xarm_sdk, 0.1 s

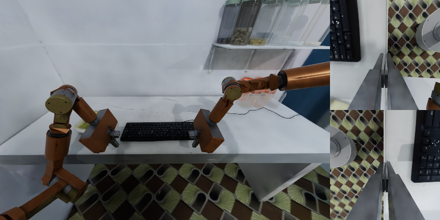R 694 -138 79, 6 25 -97, 100 0 7, 0. L 696 224 81, 7 -25 -96, -100 0 -7, 0. Base. Camera 366 2 506, 82 -1 -58, -1 -100 0
right.set_servo_cartesian([694.3, -137.7, 79.0, 176.1, -14.6, 91.1])
right.set_gripper_position(0)
left.set_servo_cartesian([696.2, 223.6, 81.0, -175.7, -14.6, -91.1])
left.set_gripper_position(0)
base.move(0.0, 0.0, 0.0)

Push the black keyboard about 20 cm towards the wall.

right.set_servo_cartesian([694.2, -137.8, 78.9, 176.1, -14.5, 91.0])
left.set_servo_cartesian([696.4, 223.7, 81.1, -175.6, -14.6, -91.0])
base.move(9.2, -3.4, 0.0)
